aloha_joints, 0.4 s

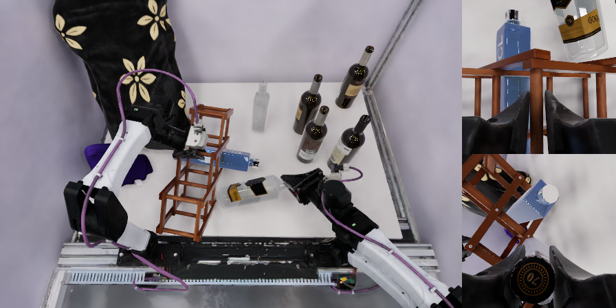R joints 33 28 11 -5 5 81, 210 -141 149, 82 44 -36, -22 -34 -91, 27. L joints -14 87 79 -70 53 87, 263 123 224, -6 -80 -59, -97 20 -17, 12. Camera -160 12 968, 49 3 -87, 1 -100 -3
[-0.240, 1.513, 1.380, -1.218, 0.921, 1.512, 0.15, 0.582, 0.493, 0.198, -0.080, 0.094, 1.409, 0.32]

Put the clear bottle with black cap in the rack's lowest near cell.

[-0.240, 1.514, 1.380, -1.218, 0.921, 1.512, 0.00, 0.671, 0.556, 0.213, -0.007, 0.186, 1.448, 0.00]
